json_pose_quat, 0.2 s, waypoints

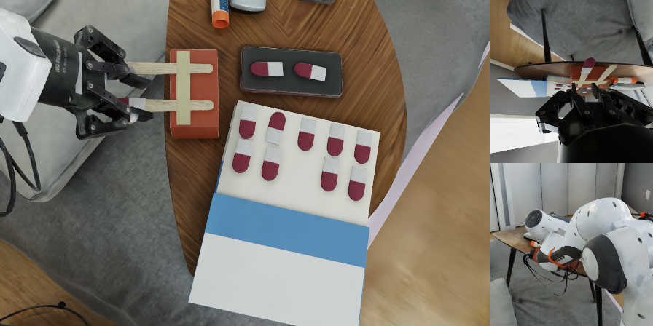R 524 -335 76, 14 -61 -78, 98 20 2, 42. Camera 299 -480 629, 27 0 -96, 10 -99 3
{"arm": {"position": [0.524, -0.335, 0.076], "rotation": [0.264, 0.599, 0.729, -0.200], "gripper": 0.042}}

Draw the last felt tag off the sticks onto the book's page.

{"arm": {"position": [0.530, -0.329, 0.077], "rotation": [0.257, 0.612, 0.716, -0.214]}}
